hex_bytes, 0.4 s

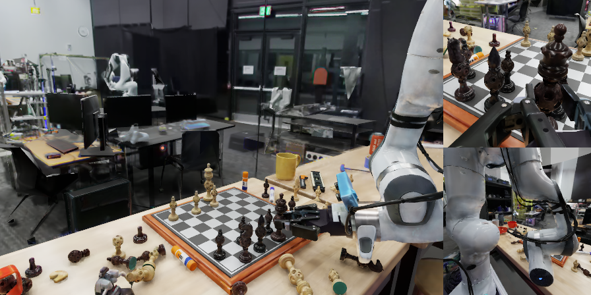R 157 338 624, -93 18 32, 32 -3 95, 30. Camera 412, 1 24 97, 100 -3 0

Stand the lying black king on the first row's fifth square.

7F2802801800800800FFF
